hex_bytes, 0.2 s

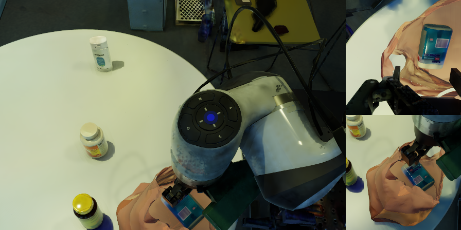R 38 676 279, -2 98 19, -71 12 -70, 72. Camera 815, 0 84 54, 100 0 0

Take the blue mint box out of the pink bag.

81784781A8057ED8582BE
